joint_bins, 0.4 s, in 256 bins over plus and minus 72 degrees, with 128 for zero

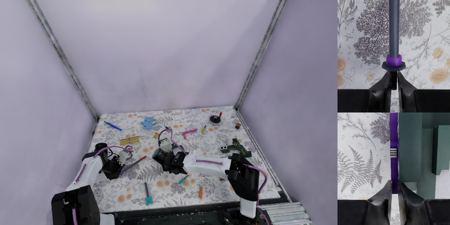R joints 58 109 78 -27 26 36, 282 49 73, 62 17 -76, 26 -97 -1, 10. L joints 10 83 53 -51 19 61, 248 326 57, 18 -30 -94, -79 -61 4, 9. Camera -95 53 879, 70 -5 -72, -9 -100 -2

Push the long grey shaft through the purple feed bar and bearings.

128 128 128 128 128 128 0 121 132 129 130 132 130 0
